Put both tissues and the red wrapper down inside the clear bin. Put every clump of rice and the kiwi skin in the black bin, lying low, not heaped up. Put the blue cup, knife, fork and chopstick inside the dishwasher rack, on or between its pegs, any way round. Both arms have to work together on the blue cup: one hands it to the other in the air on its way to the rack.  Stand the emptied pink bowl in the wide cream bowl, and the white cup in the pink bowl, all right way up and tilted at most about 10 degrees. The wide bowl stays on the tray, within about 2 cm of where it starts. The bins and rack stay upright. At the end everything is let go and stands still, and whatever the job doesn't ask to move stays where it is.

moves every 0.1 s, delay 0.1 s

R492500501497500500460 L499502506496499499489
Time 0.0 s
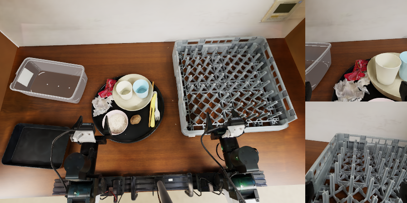C569 R568652299492508599599491509092 L447653295499511599600505501093

R484500502494501501460 L498503511491497498489
R473499504490503502467 L496503517487495496494
R472487506490508503485 L496491520488494495500
R483480507494511504493 L495483519493494495500
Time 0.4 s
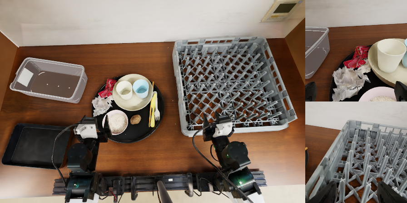C569 R558658299485522596598491517042 L447659299497528596600505502082

R485480509494514505500 L496483519494493495500
R479481510493514507500 L496484519493493495500
R472482510492512508500 L496485520492493495500
R471485510491512508500 L496486519492493495500
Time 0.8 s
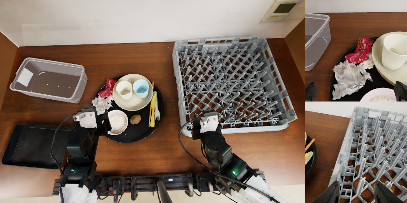C569 R548658300490537592598490514038 L446660304492542590600502507082

R467487511491511509500 L497486520491493495500
R465486511492510510500 L497486519492493495500
R462489511492510511500 L497486520492493495500
R459491511491509511500 L498487520492493495500
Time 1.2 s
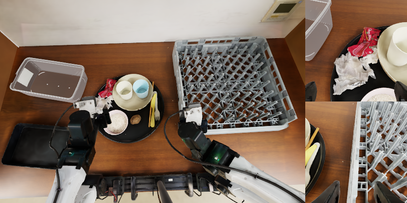C569 R538660303497553585599491509038 L445662308489559580599501513082

R459492511492508511500 L498487520493493495500
R457495511490508511500 L498489519492493495500
R455500510488507511500 L499492518491493495500
R456500509489506512500 L499492517492493495500
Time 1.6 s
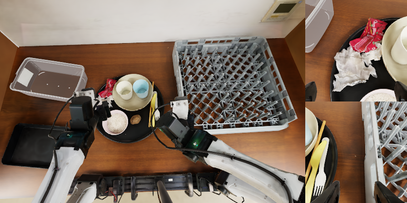C569 R527663305502565576600493503038 L444663312486572568598500519082

R456505508488505511500 L498495517492492495500
R455509507486505510500 L498497517490492495500
R459509507488504510500 L498497515492493495500
R461514506487504510500 L498500515491492495500
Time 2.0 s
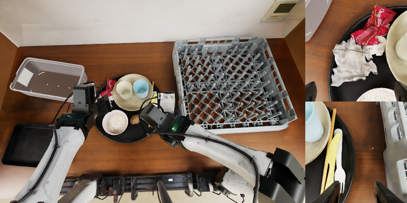C569 R516668308503577564600498498038 L444666315486583554597501525082

R463518506485504509500 L499503513490492495500
R468516506487504508500 L499503514492492495500
R476517506492503507500 L498507513495493496500
R483515506496503506500 L498508512497494496500
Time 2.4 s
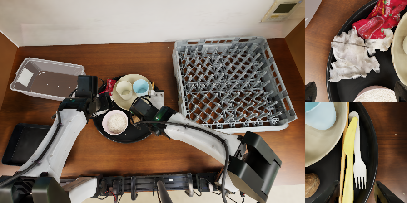C569 R507676309501586551600501496038 L444670317485591540595502530082

R486515509498503505500 L498511510497495496500
R488513510499503504500 L498509510498495497500
R490508510500503504500 L499504511499496497500
R492505509501503504500 L499501511501497497500
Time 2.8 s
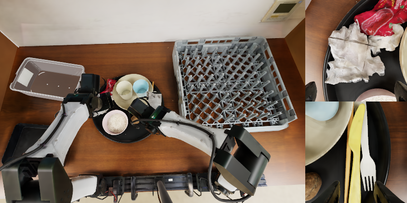C569 R504682309500588547600503495038 L443677317485593532594504533082

R493503509502503503500 L498499511503497498500
R495505508501503503500 L498500511503497498500
R496507508501502502500 L499502510503498498500
R497507508501502502500 L499505508502498498500
